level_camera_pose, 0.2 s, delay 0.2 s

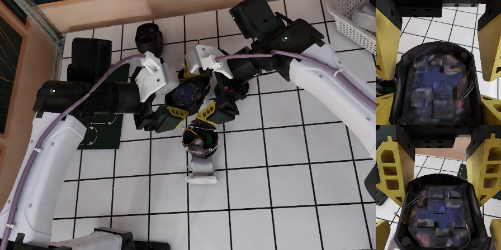R -112 623 324, -88 41 -23, -25 0 97, 90. L -146 621 317, 76 62 20, 26 0 -97, 61. Camera 877, -19 91 38, 98 20 0
R472656331412541477475500597090 L463655329576562520526500403061

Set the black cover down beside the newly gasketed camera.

R472655331412541477475500597050 L463655329576562520526500403041
